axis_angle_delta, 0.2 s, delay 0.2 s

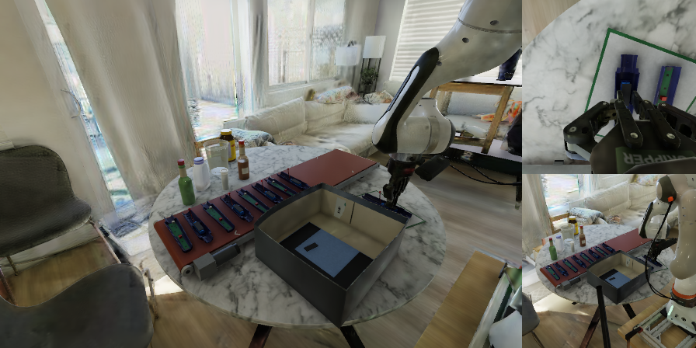R 390 -241 36, 0 0 -100, -1 100 0, 21. Camera 118 510 510, 71 -53 -46, -60 -80 -3

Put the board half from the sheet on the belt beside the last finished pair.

position: 1.2 1.8 5.3; rotation: -0.27 -0.37 -0.89 0.5; gripper: 5.1
